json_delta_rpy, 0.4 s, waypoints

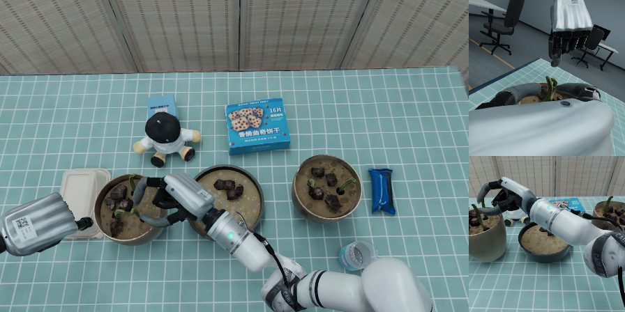R 385 166 199, -34 93 -17, 86 38 33, 18, tips 2 106 117, -9 126 142, -13 84 77, -31 89 70, -47 89 61. L 349 306 189, 0 0 -100, 50 -87 0, 34, tips -2 93 126, 15 123 152, 17 85 87, 30 82 75, 47 84 65. Camera 220 -23 861, 39 0 -92, -3 -100 -1

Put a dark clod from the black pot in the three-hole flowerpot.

{"right": {"position": {"x": -1.7, "y": -21.2, "z": 35.4}, "rotation": {"roll": -0.1, "pitch": 0.0, "yaw": -0.1}, "grip": 0.24, "thumb": {"thumb_x": 0.1, "thumb_y": 0.3, "thumb_z": -0.5}, "index": {"index_x": 0.0, "index_y": -0.7, "index_z": -0.2}, "little": {"little_x": 0.0, "little_y": 0.0, "little_z": -0.1}}, "left": {"position": {"x": 0.2, "y": -0.3, "z": 0.1}, "grip": 0.40, "thumb": {"thumb_x": -0.1, "thumb_y": 0.6, "thumb_z": -0.9}, "index": {"index_x": 0.0, "index_y": -0.3, "index_z": -0.1}}}
